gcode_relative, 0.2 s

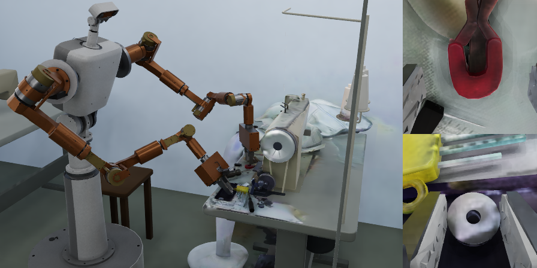R 585 -19 15, 69 -6 -72, -9 -100 0, 21. L 599 246 40, 6 -3 -100, 53 -85 5, 42. Camera 1044 -1617 858, -32 88 -34, 94 34 0

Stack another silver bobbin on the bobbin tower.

T1 G91 G1 X6.5 Y-8.1 Z26.0 A0.0 B-0.1 C1.1 S14.3
T2 G91 G1 X0.0 Y0.0 Z0.0 A0.0 B0.0 C0.0 S41.7
